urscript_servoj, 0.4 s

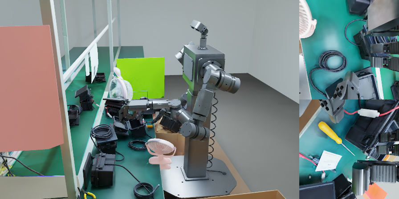R joints -128 103 -145 98 10 27 103, 348 -80 87, 46 -2 -89, -89 -1 -46, 94, tips -59 -43 148, -91 -152 147, -63 -166 144, -6 -90 64. L joints -111 -71 -28 111 -132 58 -70, 459 171 195, -1 -23 -97, 97 24 -7, 44, tips -59 83 129, -63 131 123, -41 159 128, -11 105 33. Camera 529 1772 906, -10 -93 -34, -99 11 0
servoj([-2.2409, 1.7972, -2.5239, 1.7098, 0.1805, 0.4735, 1.7960]) # right
rq_move(63) # right
set_thumb([-0.059, -0.043, 0.148]) # right
set_index([-0.091, -0.152, 0.147]) # right
set_middle([-0.063, -0.166, 0.144]) # right
set_ring([-0.006, -0.090, 0.064]) # right
servoj([-1.9297, -1.2313, -0.4865, 1.9363, -2.2989, 1.0037, -1.2298]) # left
rq_move(168) # left
set_thumb([-0.059, 0.083, 0.129]) # left
set_index([-0.063, 0.131, 0.123]) # left
set_middle([-0.041, 0.159, 0.128]) # left
set_ring([-0.011, 0.105, 0.033]) # left

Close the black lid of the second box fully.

servoj([-2.3250, 1.8149, -2.5412, 1.7402, 0.1814, 0.4513, 1.7765]) # right
rq_move(73) # right
set_thumb([-0.059, -0.045, 0.148]) # right
set_index([-0.088, -0.147, 0.147]) # right
set_middle([-0.061, -0.163, 0.144]) # right
servoj([-2.1116, -1.3258, -0.5241, 1.6389, -2.4561, 0.5848, -1.1808]) # left
rq_move(163) # left
set_thumb([-0.059, 0.084, 0.128]) # left
